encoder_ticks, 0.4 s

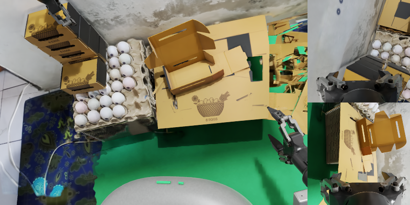R joints -105 42 37 114 -44 13 -6, 364 -257 274, 74 46 -48, 52 6 85, 97. L joints 107 79 -37 -80 -97 30 26, 638 289 481, 33 18 -93, -81 -46 -38, 97. Camera 161 -203 1006, 32 33 -89, 10 -94 -32
849,2527,2472,3340,1546,2201,1977,97,3262,2945,1625,1138,939,2386,2349,97

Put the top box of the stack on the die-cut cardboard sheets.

849,2527,2472,3340,1546,2201,1977,97,3273,2945,1623,1138,936,2382,2336,97
